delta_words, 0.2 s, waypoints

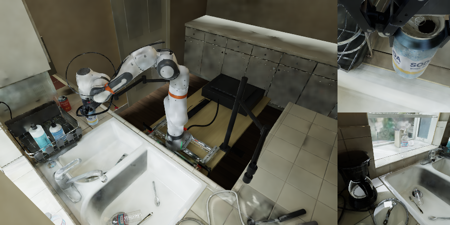R -520 864 980, -19 98 10, 43 -1 90, 62. Camera 1001, 0 66 75, 100 0 0

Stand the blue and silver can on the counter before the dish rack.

R left 28 up 1 away 30 tipright 2 close 1
